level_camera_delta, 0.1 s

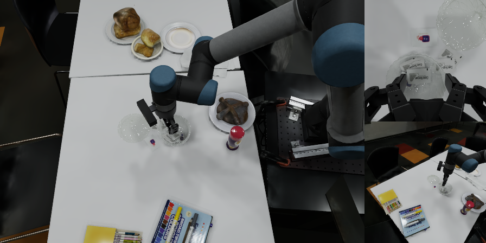R -55 967 488, 0 100 0, -51 0 86, 63. Camera 1060, 0 89 46, 100 0 0

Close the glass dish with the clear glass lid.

R429492514500500500499
